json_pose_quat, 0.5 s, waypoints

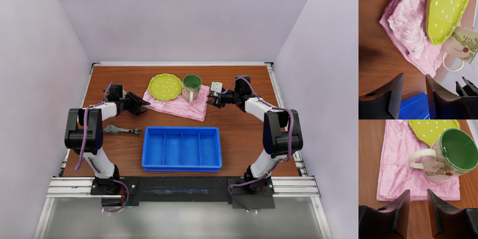R 397 -133 126, 34 85 -39, 91 -20 35, 26. L 395 185 67, 57 -50 -66, 48 -45 75, 34. Camera -202 13 947, 51 0 -86, 0 -100 0
{"right": {"position": [0.397, -0.133, 0.126], "rotation": [0.214, -0.586, -0.594, -0.509], "gripper": 0.026}, "left": {"position": [0.395, 0.185, 0.067], "rotation": [0.376, 0.832, 0.369, 0.175], "gripper": 0.034}}

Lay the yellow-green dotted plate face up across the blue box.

{"right": {"position": [0.438, -0.129, 0.137], "rotation": [0.236, -0.400, -0.665, -0.584]}, "left": {"position": [0.449, 0.180, 0.051], "rotation": [0.439, 0.771, 0.403, 0.224]}}
